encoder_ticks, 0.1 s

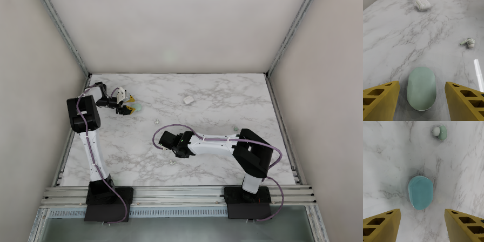R joints 65 101 63 -40 28 -21, 226 -29 64, 50 -5 -86, 85 -14 50, 55. L joints 13 142 105 -56 62 93, 476 251 42, 16 -87 -47, -98 -17 -2, 57. Camera -167 -6 951, 51 -1 -86, -1 -100 1
2784,3201,2768,1589,2368,1807,55,2193,3658,3244,1416,2749,3112,57

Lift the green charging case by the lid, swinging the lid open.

2784,3201,2768,1589,2368,1807,56,2188,3667,3230,1458,2750,3090,52
